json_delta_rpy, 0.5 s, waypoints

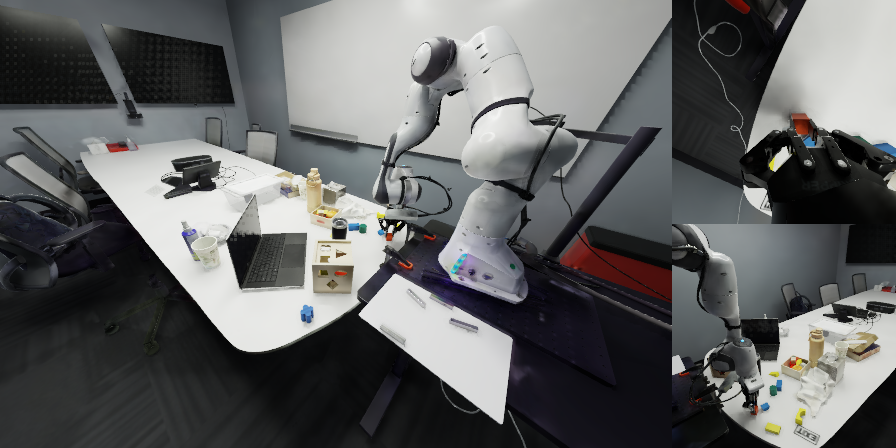R 331 -190 30, 0 1 -100, 78 62 0, 28. Camera 1 611 610, 55 -64 -54, -75 -66 3

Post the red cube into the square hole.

{"arm": {"position": {"x": 3.2, "y": 35.8, "z": 89.8}, "rotation": {"roll": -0.1, "pitch": 0.0, "yaw": 17.2}, "grip": 0.00}}
